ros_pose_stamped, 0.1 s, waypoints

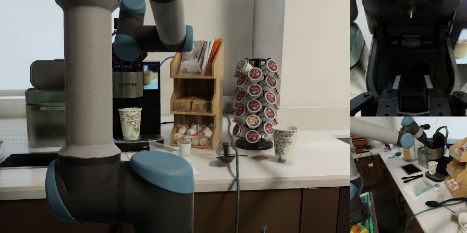R 682 61 311, 74 8 -67, 11 -99 0, 23. Camera -649 60 383, 97 -13 -19, -13 -99 0
pose: {position: {x: 0.6817, y: 0.0610, z: 0.3111}, orientation: {x: -0.912, y: -0.049, z: -0.407, w: 0.020}}
gripper: {position: 0.0225}

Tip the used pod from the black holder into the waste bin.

pose: {position: {x: 0.6812, y: 0.0596, z: 0.3092}, orientation: {x: -0.913, y: -0.045, z: -0.405, w: 0.020}}
gripper: {position: 0.0360}
